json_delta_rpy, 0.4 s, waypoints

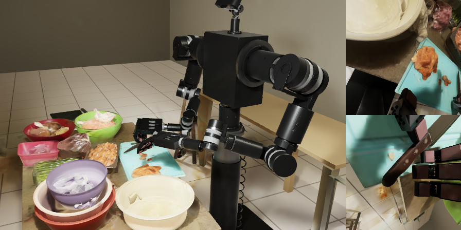R 370 -487 19, 75 19 -64, 30 -95 7, 20, tips -21 93 159, -30 127 156, -40 128 115, -37 147 90. L 409 17 156, -54 -72 -43, -83 38 42, 122, tips -35 -91 164, 69 -223 214, 65 -250 188, 62 -267 155. Base. Camera 1062 1360 926, -42 -84 -34, -90 44 0

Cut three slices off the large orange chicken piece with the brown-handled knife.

{"right": {"position": {"x": 0.3, "y": -0.9, "z": -2.2}, "rotation": {"roll": 1.2, "pitch": 0.6, "yaw": 0.0}, "grip": 0.00, "thumb": {"thumb_x": 2.8, "thumb_y": 0.6, "thumb_z": -0.2}, "index": {"index_x": 2.8, "index_y": 0.0, "index_z": -0.2}, "middle": {"middle_x": 31.4, "middle_y": -31.1, "middle_z": -29.6}, "ring": {"ring_x": 30.3, "ring_y": -29.8, "ring_z": -27.4}}, "left": {"position": {"x": 0.2, "y": 0.1, "z": -0.1}, "rotation": {"roll": 0.0, "pitch": 0.0, "yaw": 0.1}, "thumb": {"thumb_x": 0.3, "thumb_y": 0.0, "thumb_z": 0.2}, "index": {"index_x": 0.4, "index_y": -0.1, "index_z": 0.0}, "middle": {"middle_x": -0.3, "middle_y": 0.1, "middle_z": 0.0}, "ring": {"ring_x": -0.3, "ring_y": 0.1, "ring_z": 0.0}}, "base": {"forward": -0.1, "left": -0.2, "turn_left": 0.0}}
